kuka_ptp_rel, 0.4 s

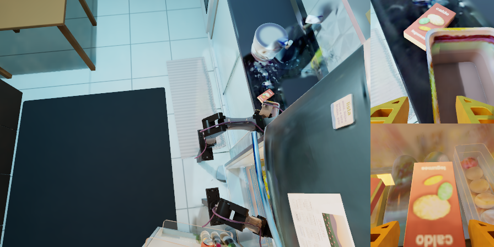R joints -29 83 34 17 -22 -12, 365 -325 12, 87 -5 -50, -7 -100 -2, 59. L joints 1 83 62 -35 -41 -53, 346 306 89, 41 67 -62, 89 -44 12, 38. Camera -166 -89 1248, 4 31 -95, 99 -11 0

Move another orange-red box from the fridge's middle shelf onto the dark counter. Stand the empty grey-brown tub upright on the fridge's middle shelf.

R: PTP_REL {A1 0.02, A2 -0.17, A3 0.06, A4 0.34, A5 -0.11, A6 -0.01}
R: GRIP(59.1)
L: PTP_REL {A1 -0.15, A2 0.02, A3 0.05, A4 -0.04, A5 -0.06, A6 -0.12}
L: GRIP(37.7)
